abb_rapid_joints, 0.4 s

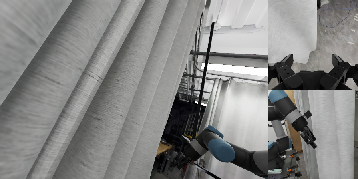R joints -244 -106 122 -123 -69 -49, 385 -282 305, 45 -8 -89, -21 -98 -1, 85. Camera 231 460 473, 66 -72 21, -73 -55 40
MoveAbsJ [-244.1,-105.7,122.3,-123.3,-68.6,-49.0], vmax, fine, tool0;
g_MoveTo 84.9;

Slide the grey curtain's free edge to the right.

MoveAbsJ [-247.7,-98.9,120.0,-127.8,-57.6,-60.8], vmax, fine, tool0;
